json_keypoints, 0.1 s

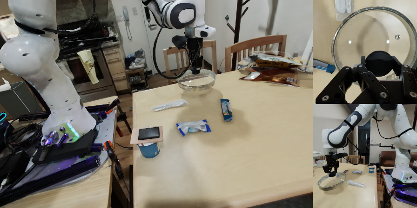R 597 164 140, 0 4 -100, 5 100 4, 55. Camera 316 -581 475, 5 84 -54, 97 -17 -17
{"arm": {"points": [596.4, 159.3, 259.6, 594.6, 127.0, 138.2, 598.5, 201.7, 141.3]}}

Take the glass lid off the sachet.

{"arm": {"points": [635.4, 174.5, 228.0, 634.4, 157.7, 107.9, 636.5, 192.6, 108.1]}}
